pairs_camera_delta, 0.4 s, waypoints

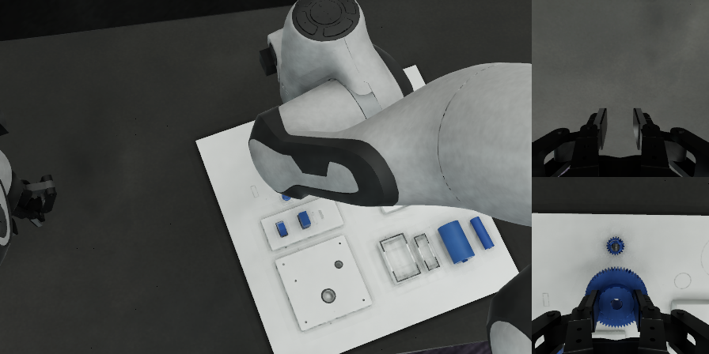R 62 -58 996, 1 33 94, 93 -35 11, 31. L -309 54 854, 0 32 95, 94 -33 11, 26. Camera 1007, 0 -32 -95

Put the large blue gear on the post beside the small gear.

R: position x=-5 y=-2 z=+5 rotation rx=+0.8 ry=-0.1 rz=+0.8 grip=-31 | L: position x=+0 y=+0 z=+0 grip=+1
